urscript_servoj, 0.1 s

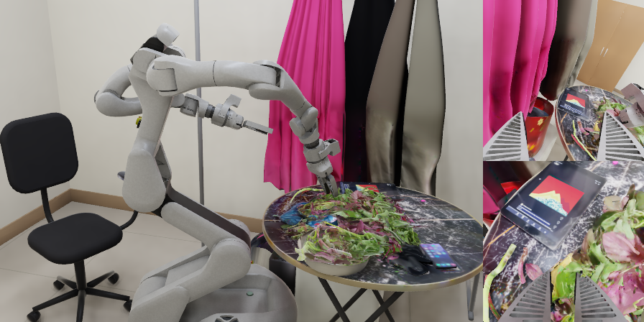R joints 26 -15 -127 -81 133 -24 -27, 460 38 48, 37 22 -90, 50 -87 -1, 39. L joints 140 -18 -9 -167 -17 30 -12, 222 259 229, 94 0 -34, 12 -94 32, 118. Base. Camera 123 -1805 852, 0 94 -34, 100 0 0
servoj([0.4557, -0.2610, -2.2178, -1.4219, 2.3285, -0.4172, -0.4787]) # right
rq_move(173) # right
servoj([2.4441, -0.3151, -0.1572, -2.9068, -0.2934, 0.5232, -0.2024]) # left
rq_move(3) # left
set_base([0.000, 0.000, 0.0000])

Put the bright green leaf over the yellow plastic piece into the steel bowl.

servoj([0.4541, -0.2592, -2.2179, -1.4186, 2.3281, -0.4172, -0.4774]) # right
rq_move(170) # right
set_base([0.000, 0.000, 0.0002])
